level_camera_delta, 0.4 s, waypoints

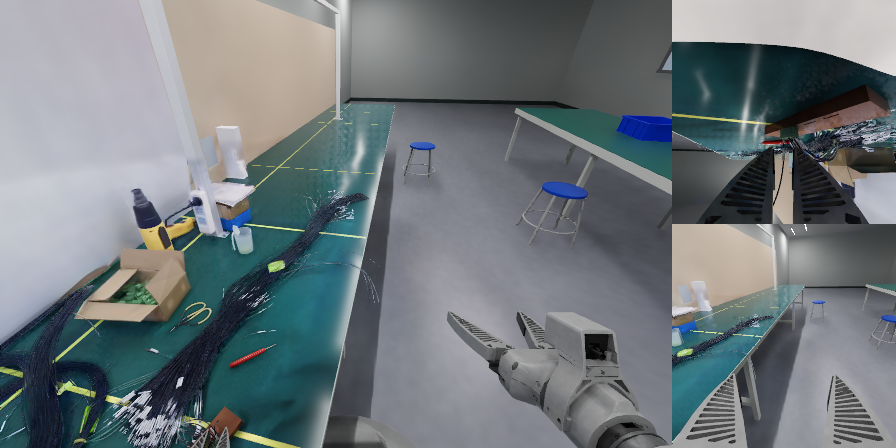R 273 411 333, -2 37 93, 100 3 1, 119. L -223 586 211, -10 45 89, -99 0 -12, 24. Base. Camera 639, 0 53 85, 100 1 0

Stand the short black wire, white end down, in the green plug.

R500500500500500500500 L503496478500500500501 B500500500
